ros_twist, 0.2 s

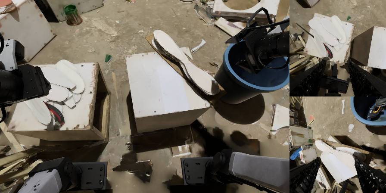R 350 -305 168, 54 20 -82, -62 -56 -54, 82. L 221 274 200, 39 8 -92, 26 -96 3, 56. Camera 43 7 545, 39 -3 -92, -4 -100 2

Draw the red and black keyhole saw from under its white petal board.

right_twist: {linear: {x: -0.028, y: 0.080, z: 0.036}, angular: {x: 0.15, y: -0.12, z: 0.00}}
right_gripper: {position: 0.082}
left_twist: {linear: {x: -0.033, y: 0.008, z: -0.067}, angular: {x: 0.00, y: 0.02, z: 0.23}}
left_gripper: {position: 0.056}
